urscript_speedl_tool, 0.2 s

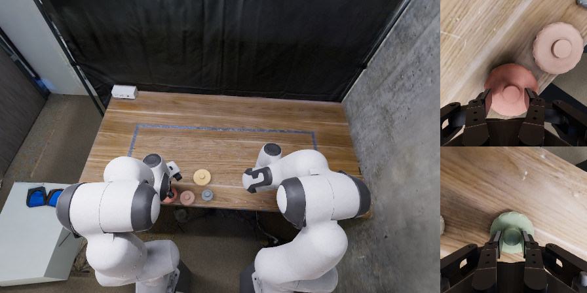R 226 1172 503, 0 100 1, -93 0 -38, 26. L -231 1168 447, 2 100 1, 62 0 -79, 44. Camera 1215, 2 86 52, 100 -2 0

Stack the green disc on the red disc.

speedl(in_tool([-0.056, 0.109, -0.121, 0.00, 0.00, 0.01]), a=5) # right
rq_move(255) # right
speedl(in_tool([0.127, 0.056, -0.085, -0.09, 0.75, 0.15]), a=5) # left
rq_move(4) # left
